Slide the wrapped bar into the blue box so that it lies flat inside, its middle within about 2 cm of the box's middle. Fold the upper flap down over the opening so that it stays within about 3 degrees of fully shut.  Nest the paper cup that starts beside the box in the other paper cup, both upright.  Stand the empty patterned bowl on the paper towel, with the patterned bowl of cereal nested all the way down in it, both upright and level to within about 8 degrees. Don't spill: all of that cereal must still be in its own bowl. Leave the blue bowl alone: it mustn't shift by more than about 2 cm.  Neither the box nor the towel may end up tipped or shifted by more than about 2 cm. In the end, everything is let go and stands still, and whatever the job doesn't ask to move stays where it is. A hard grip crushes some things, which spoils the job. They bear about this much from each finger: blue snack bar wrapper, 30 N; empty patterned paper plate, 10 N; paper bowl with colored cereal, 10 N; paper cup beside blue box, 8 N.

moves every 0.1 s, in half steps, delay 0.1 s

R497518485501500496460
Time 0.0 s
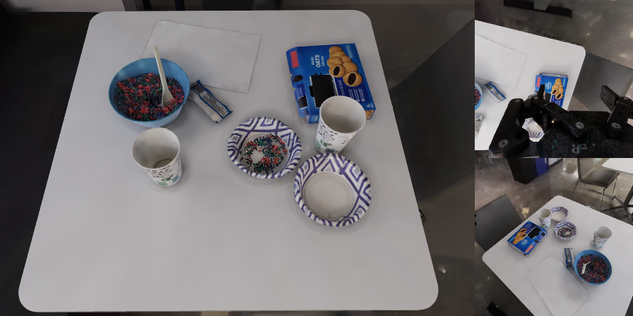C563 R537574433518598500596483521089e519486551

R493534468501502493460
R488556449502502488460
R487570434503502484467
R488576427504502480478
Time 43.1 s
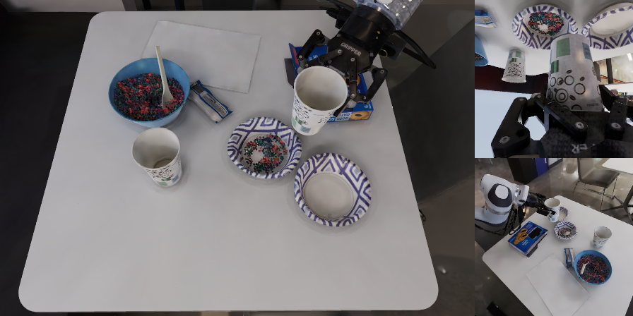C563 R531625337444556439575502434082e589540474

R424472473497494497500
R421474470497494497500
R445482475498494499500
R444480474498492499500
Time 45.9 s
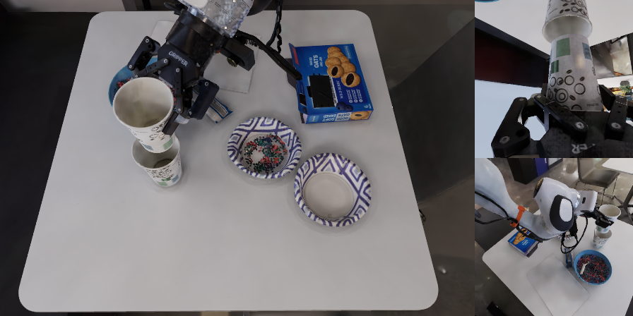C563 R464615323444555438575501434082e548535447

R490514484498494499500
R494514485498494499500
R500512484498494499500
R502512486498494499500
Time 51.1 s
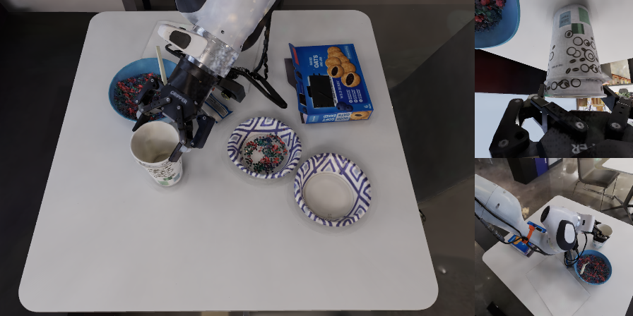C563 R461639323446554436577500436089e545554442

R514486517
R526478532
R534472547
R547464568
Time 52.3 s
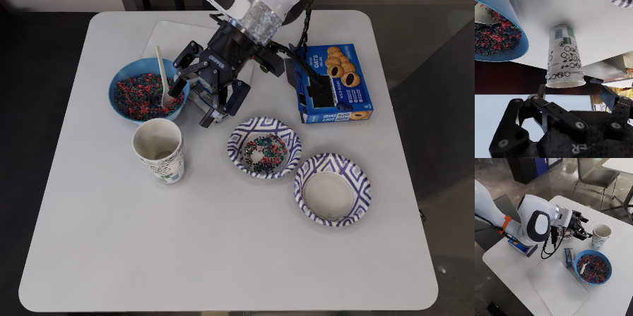C563 R477631338438556445564494423089e567544453

R521506562506556474471
R519506555505554475471
R523506548505554475474
R524508543505554475484
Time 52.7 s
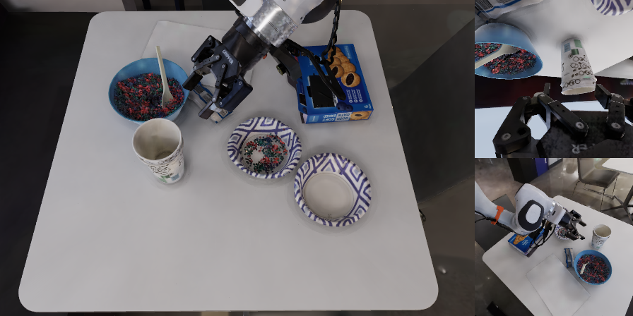C563 R479633345432563463540489409071e572542457

R528508542505554475495
R529506540503554474500
R529506540503554474500
R530506538503556474500
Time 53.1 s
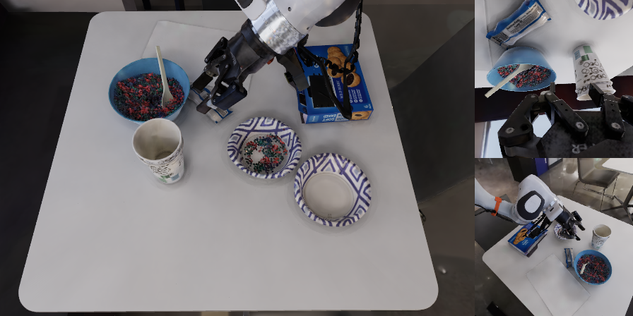C563 R482635349432570481514487402060e573542457

R529506537503556474500
R529506534503556474500
R527506533502554473500
R527508533502554473500
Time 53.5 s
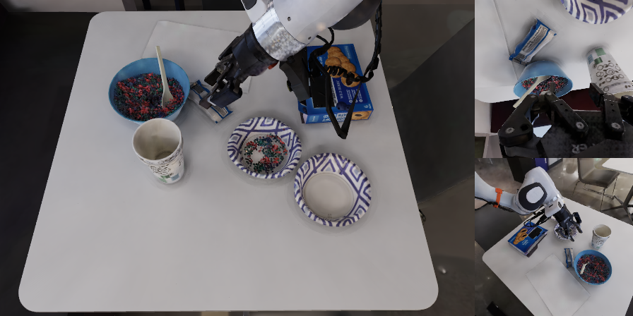C563 R485637354436577498486486402060e571542456

R530512533503554471500
R531516534503556471500
R531522534503556471500
R530528533502556470500
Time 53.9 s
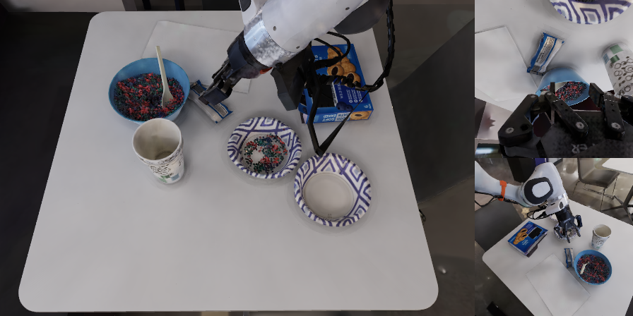C563 R486640358446583514460489409060e565542453

R521538531502550473500
R517540527502542476500
R514538524503534481500
R513532522504528485500
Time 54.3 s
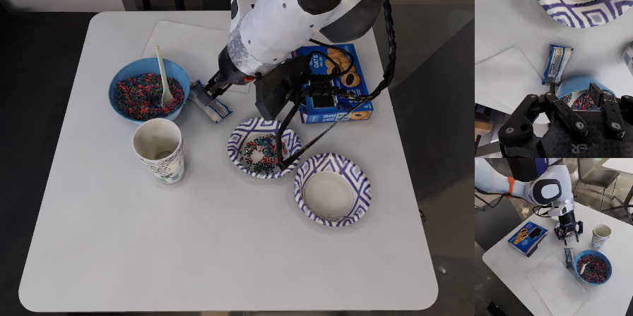C563 R487646362459588524440494421060e559543449

R513528519505522488500
R513522516503516490500
R511520515504514493500
R511518515504514493500
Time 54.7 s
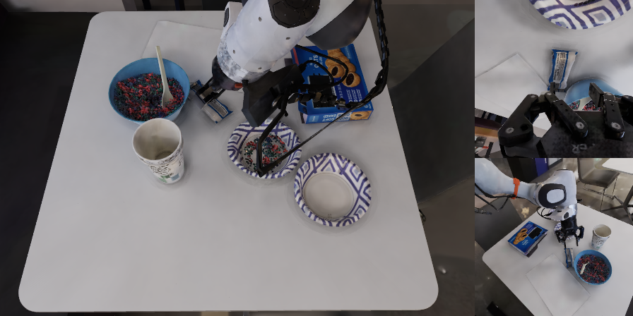C563 R487650363466590527432496426060e555545447

R511516515504512493500
R511516515504512493500
R510510513505510494500
R511506512505508494500
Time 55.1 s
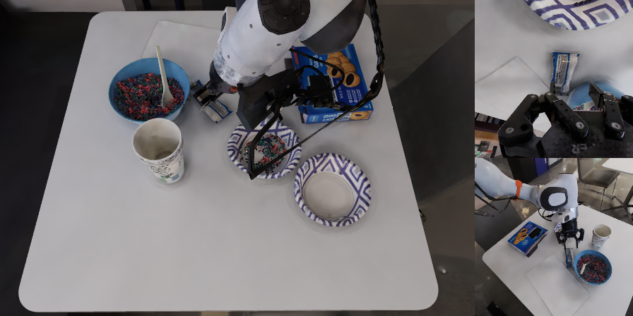C563 R486653364468590528430497429060e553546446

R514500509504508495500
R515498510504506495500
R515498510504506495500
R515498510504506495500
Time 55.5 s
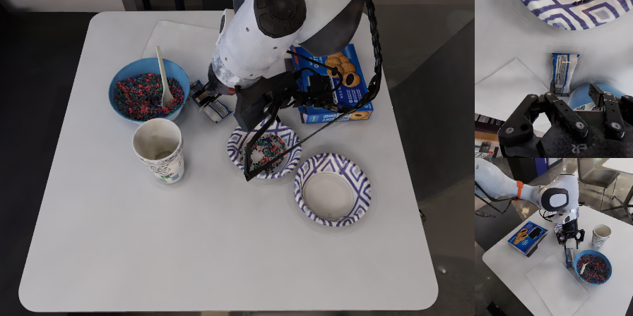C563 R486654364469590529429498430060e552547446

R514498509504504495500
R509496505
R505496504
R503496503
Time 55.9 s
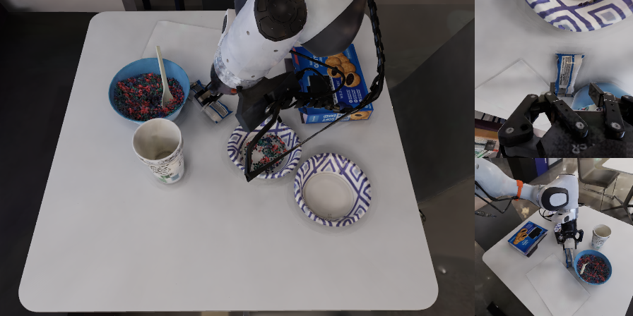C563 R487654365470590531427500431060e552547446

R502496501
R503496503
R504496501
R503496503
R502496501
hold
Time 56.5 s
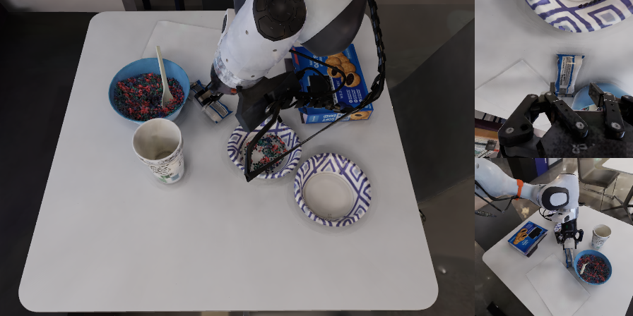C563 R488654365471590531427500431060e552546445

R497500503
R497500503
R497500503
R497500503
hold
R493520512
R487536518
R486538517500498503500
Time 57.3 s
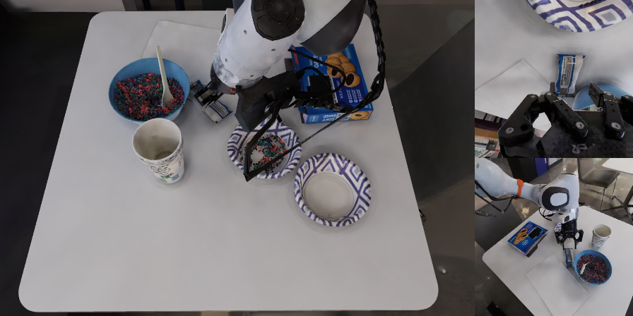C563 R488655366472591532427501432060e551546445

R480542512
R476542506498496506500
R475542505499496507500
R476534501499496507500
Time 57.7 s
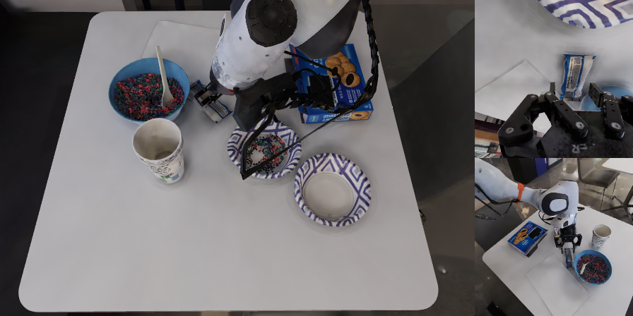C563 R488659369473590533426503433060e551547445

R476532498498496506500
R478528495496494507500
R478528495496494507500
R478528495498496506500
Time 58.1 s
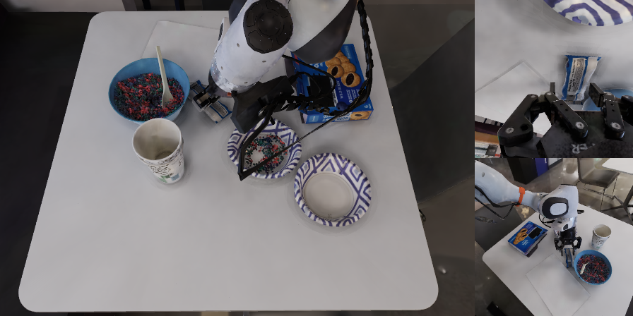C563 R487662371473590534426503433060e551548445

R477530496498496506500
R477530496496496505500
R477526494496496505500
R480520493496496505500
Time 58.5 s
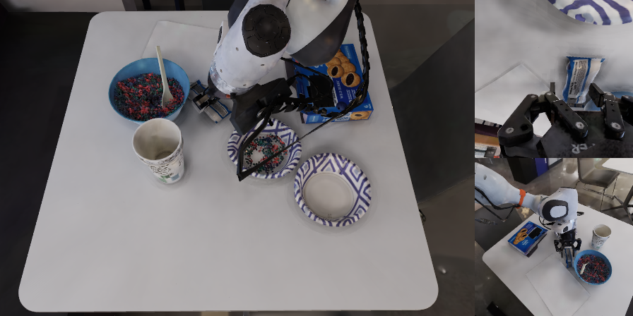C563 R486665372472590534426503433060e551549445

R482518493496496505500
R484516492496496505500
R484516492496496505500
R484514492496496505484
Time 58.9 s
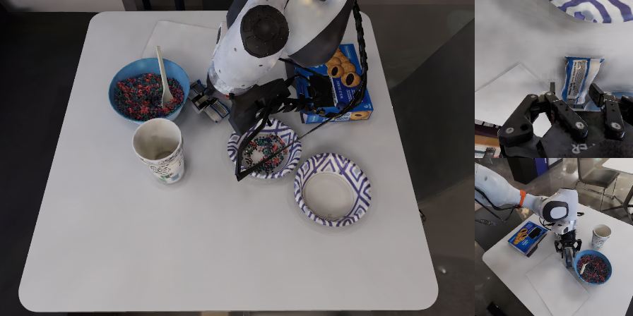C563 R485665372472590534426502433060e551550445

R487512494496496505484
R491508495497496503487
R495504496
R497502497
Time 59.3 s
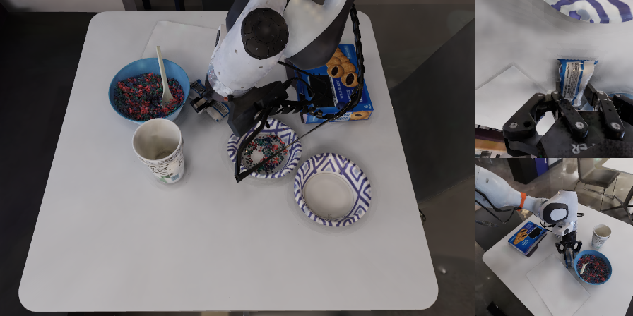C563 R484667371470590532427500432044e551551444

hold
hold
hold
hold
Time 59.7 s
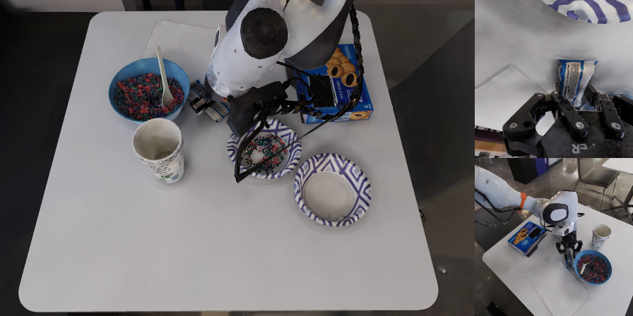C563 R483667370470590532427500431045e551551444

hold
hold
hold
hold
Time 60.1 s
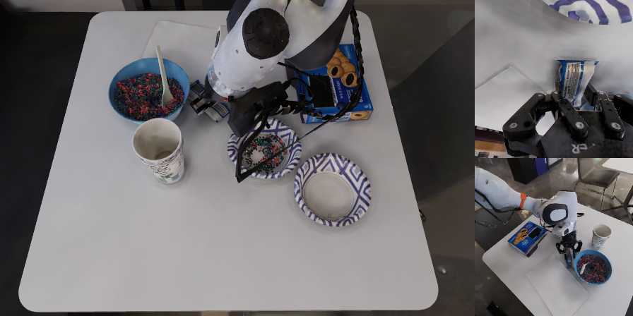C563 R483667370469590531428499431045e552552445

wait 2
R508490499
R517482496503498500500
R534480494503488500500
R548478493503478500500
R549480494503470500500
R543480499500466500500
R533480504503464500500
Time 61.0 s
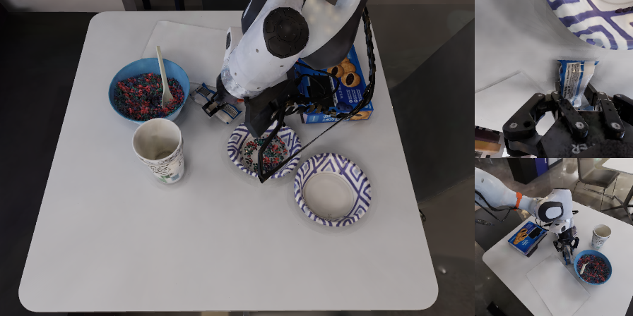C563 R489667368466590528436500423045e556551446

R528480507503464500500
R526482509503464500500
R526482509503464500500
R525490511504472498500
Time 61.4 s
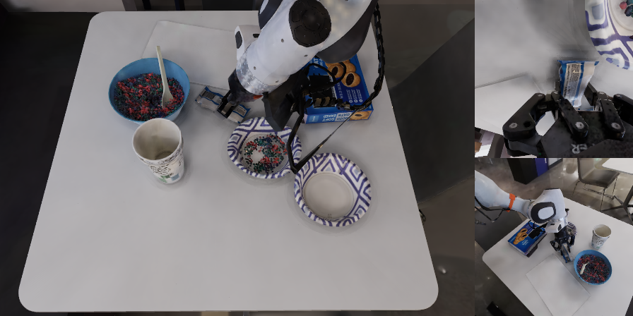C563 R492667368461590521451499413045e561550449

R522498511503478497500
R518496510504488495500
R515496510504494495500
R515496510504496495500
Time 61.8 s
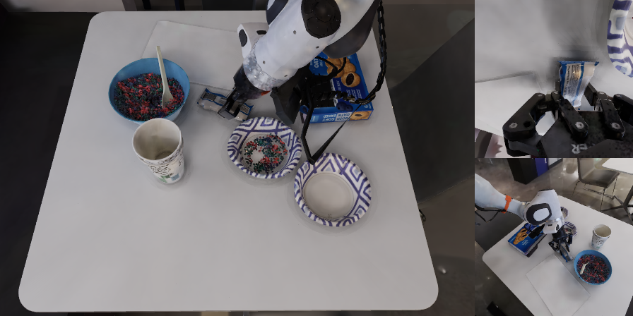C563 R494667368458589517460498408045e564548450

R514496509504498495500
R514496509504498495515
R514496509504498495515
R509478508501500493513
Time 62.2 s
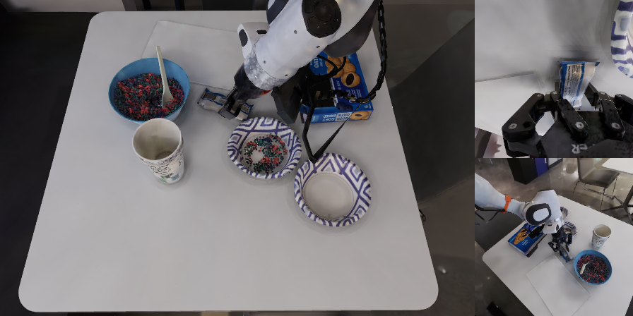C563 R494667368458589517461499408052e564547451

R503456503496502489500
R490444502491502479500
R481442505487502468500
R474454509484502460500
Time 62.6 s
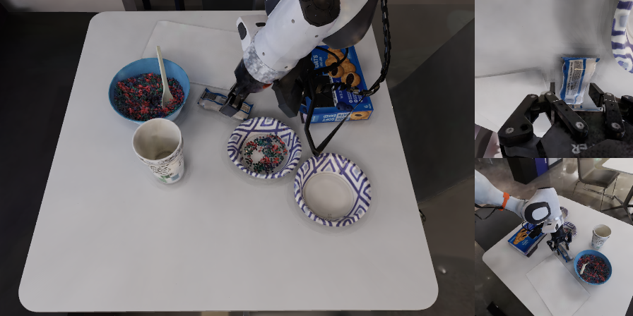C563 R495664369462591516462500408060e562542451

R474466512482502456500
R481476510484502463500
R486482507486502467500
R492486504488502471500
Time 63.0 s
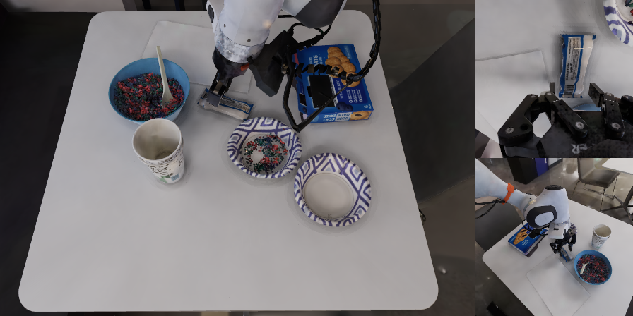C563 R490659371478597510462501408060e553530451

R493488502486502473500
R489490501486504476500
R486488501488504477500
R483488502489504475500
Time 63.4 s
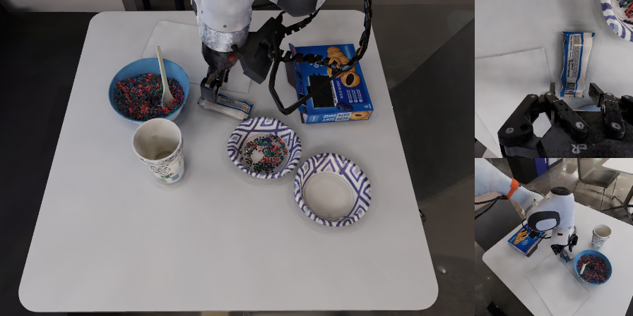C563 R489658372490599505463501407060e546525451

R484490500490504481500
R488492498493504486500
R491494498494504492500
R495498496497504495500
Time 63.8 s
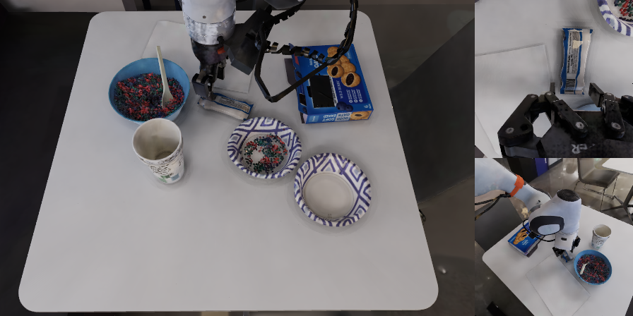C563 R488657373498600502463501407060e540522452

R495500496497504497500
R493502496497506497500
R491500498
R488500498
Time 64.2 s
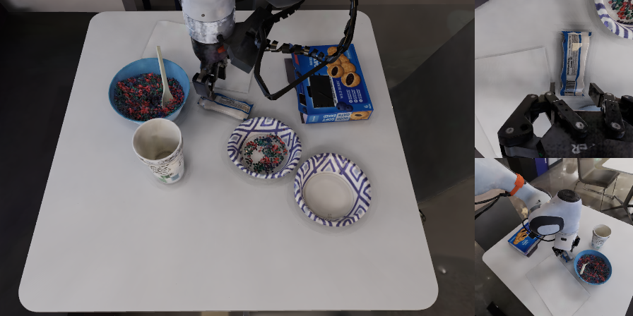C563 R489657373500600501462501408060e540521452

R488500498
R491500498
R496502499
hold
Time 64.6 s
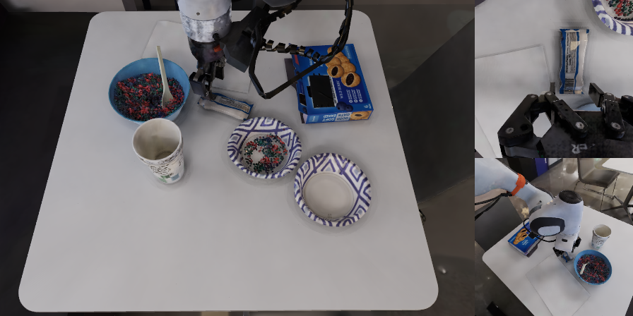C563 R487657373500600500460500408060e540521452

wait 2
R495520496502496501500
R493534496502494501500
R491536495502494501500
R491542489499494502500
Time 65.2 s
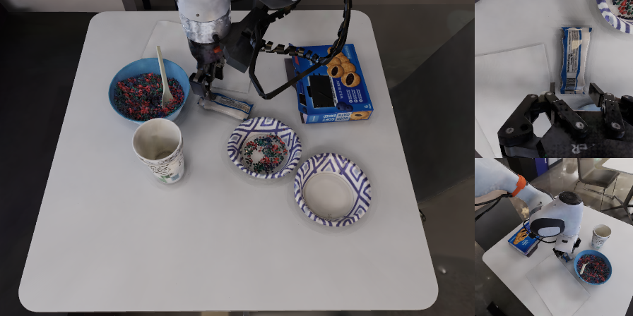C563 R487658373500600501462501408060e540522452

R492540485
R493534484497496500500
R493530484
R496528483
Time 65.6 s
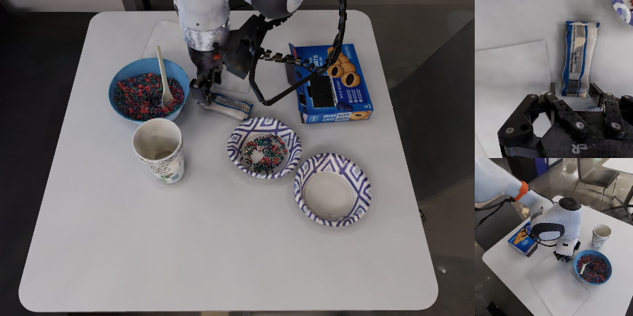C563 R486663374499600501464501407060e540525450

R498524483
R498526483
R500526484
R499526486
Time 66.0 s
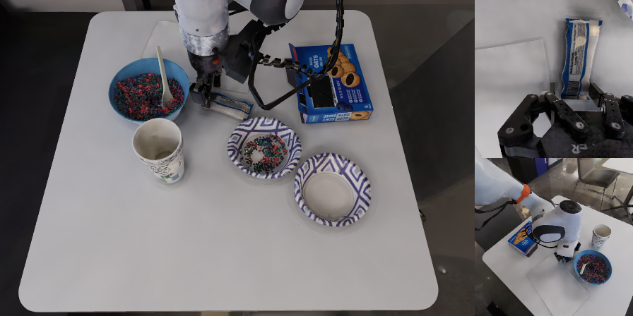C563 R485665373499600501464501407060e539527449

R499520486
R499514486
R499510486
R502508486
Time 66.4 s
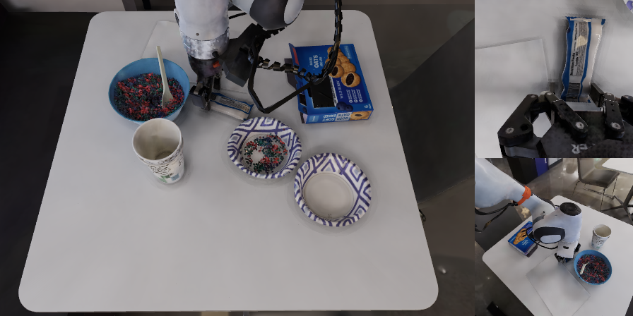C563 R485667373499600501464501407060e539529448

R502508486498498499485
R501508490498498499485
R498506493498498499487
R500504497
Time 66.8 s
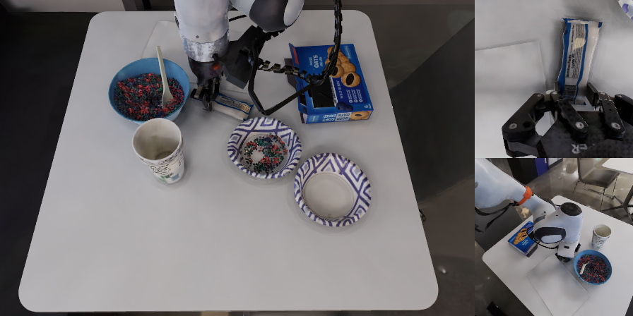C563 R485668372500600500465500406046e538529448

R500502500
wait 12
R505482504
R512464505
R528456510502486501500
R544450516502474501500
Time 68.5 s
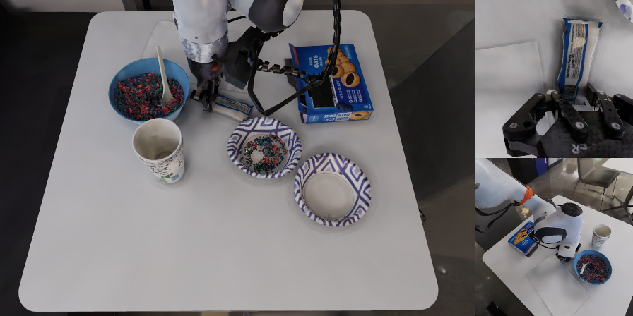C563 R486668371500600500466500406045e538529448

R556452523503462500500
R561456530503454500500
R565464534503450500500
R569470536500448500500
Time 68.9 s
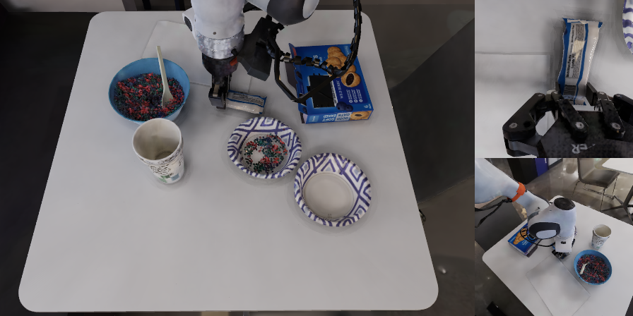C563 R494666372500600500483500401045e541526450

R567476532500460500500
R561478530500470500500
R549478525501480498500
R539478522500486500500
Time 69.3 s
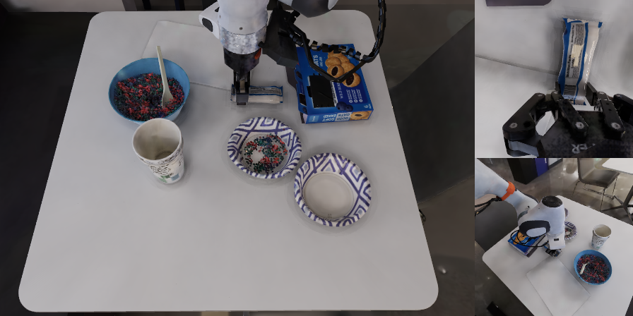C563 R504666375500600500503500400045e544523452

R526476516500490500500
R520476514500494500500
R517476511
R517476511
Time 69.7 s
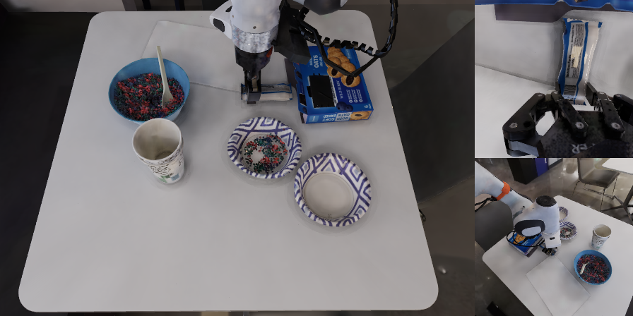C563 R509667376500600500508500400045e545522453

R517476511
R518478510
R517478511
R511476509
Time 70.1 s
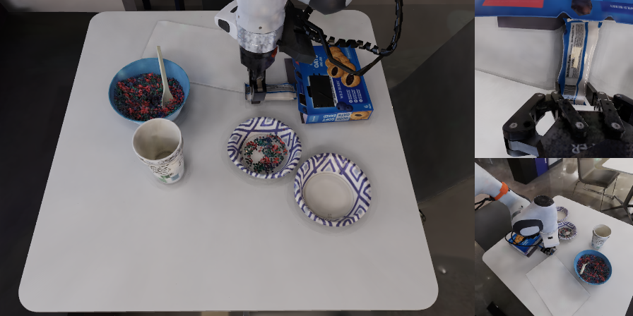C563 R511668377500600500509500400045e546522453

R506474508
R502474507
R502474507
R502474507
R502474507
R502476507
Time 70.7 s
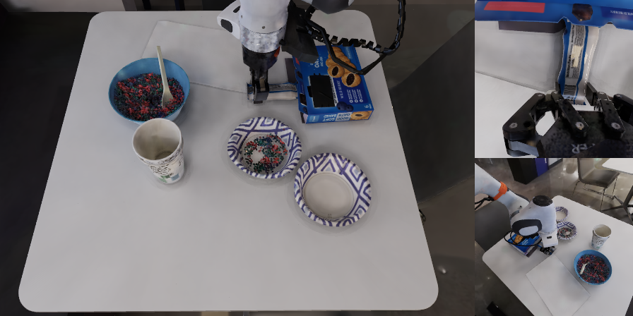C563 R512667377500600500510500400045e547521454

R501480506
R498488506
R496496505
R496502502
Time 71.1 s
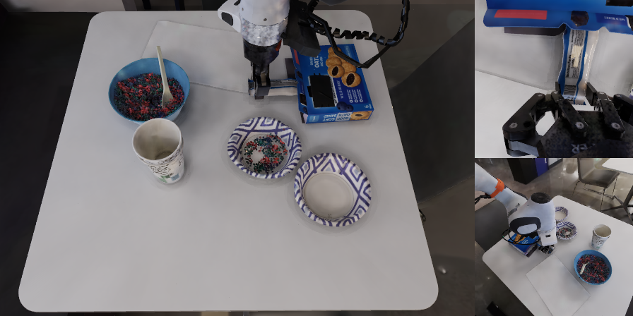C563 R513664378500600500509500400045e546518455

R496504499
R497504497
R497504497
R497504497
R498506499
R498506499
R498506499
R500506497
R500504497
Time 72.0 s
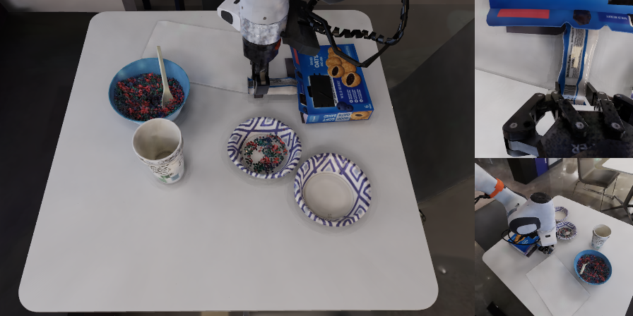C563 R512664378500600500508500400045e546518456

R501502496
R499502494
R499500494
R499500494
R501500496
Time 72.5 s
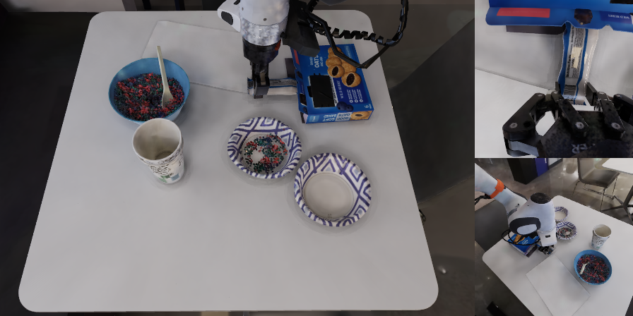C563 R512664378499600500509500400045e546519455

hold
hold
hold
hold
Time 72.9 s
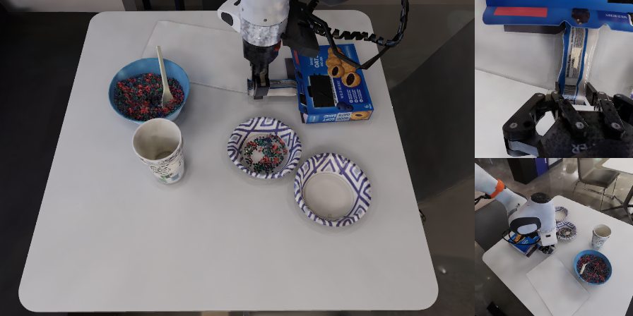C563 R512665378499600500509500400045e547519455

hold
R513504503501498498500
R523510506500496500500
R543510508
R562508507
R572506508
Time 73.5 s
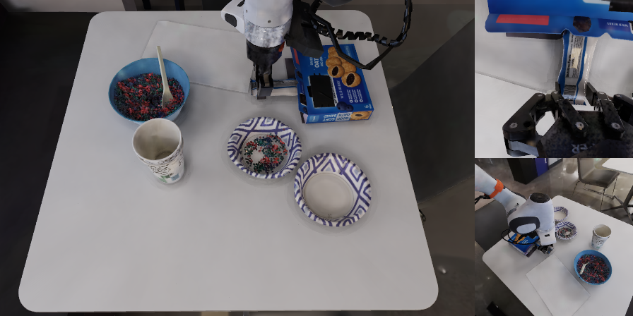C563 R515665378500600501510501400045e548519455

R575504510
R556508511
R539514512
R517514511
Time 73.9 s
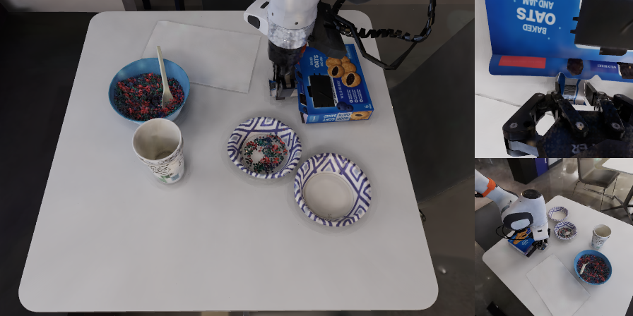C563 R526666378500600502511502401045e552519457

R504510508
R498506506
hold
R497502503497500500516
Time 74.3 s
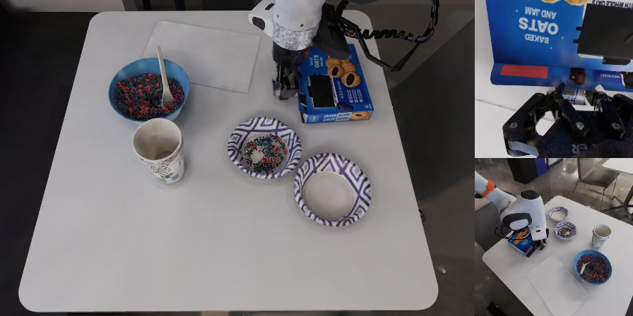C563 R527667379500600502511502401045e553520457

R497502503497500500516
R480496502497500500513
R463490500
R466490500
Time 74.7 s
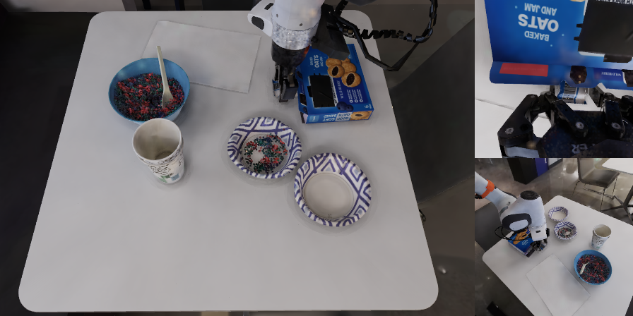C563 R526667379499600501510502401061e553520457

R462486499498498493500
R462482499499496489500
R466480497499496486500
R474478497500496484500
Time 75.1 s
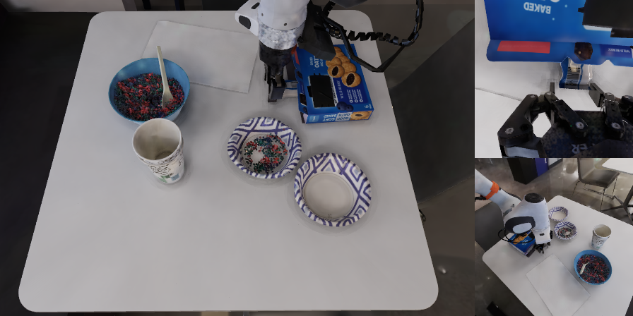C563 R519667379499600501509501400061e549520456

R490478497502498470500
R503480497502498457500
R509480495504498446500
R509478492502498442500
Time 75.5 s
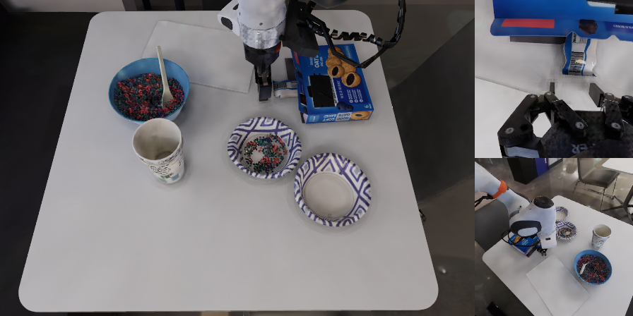C563 R515667380509600503508502400061e542519454

R509478489502500442500
R513478487500500440500
R519480487500500440462
R518486484499500442462
